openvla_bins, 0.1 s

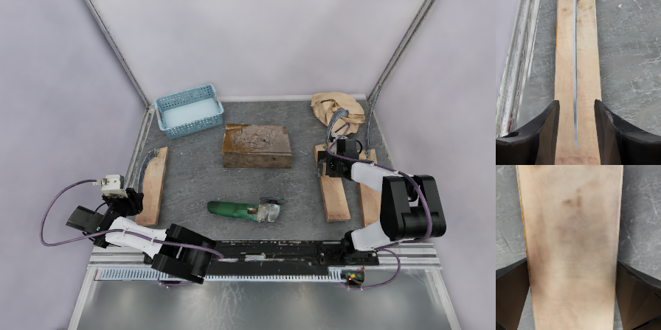R 338 26 932, 4 -8 100, 100 2 -4, 81. L -397 105 789, -2 -60 80, 100 -5 -1, 35. Camera 855, -3 -49 -87

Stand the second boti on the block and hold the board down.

128 128 127 128 128 128 118 128 128 128 128 128 128 102
